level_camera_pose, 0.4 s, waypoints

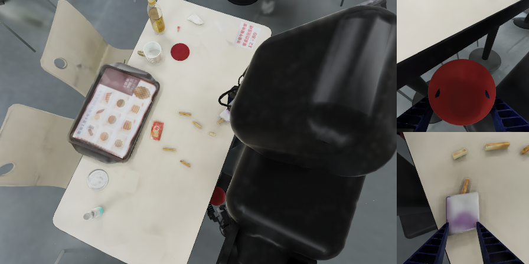R 152 898 248, -33 87 -36, -74 0 68, 47. L 82 1013 -132, -38 52 76, 89 0 45, 78. Camera 928, 0 99 16, 100 0 0
R538725312467587464426500568047 L521753217462552576589500545078

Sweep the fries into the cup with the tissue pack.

R529724303471587461420500560036 L521753217462552576589500545076
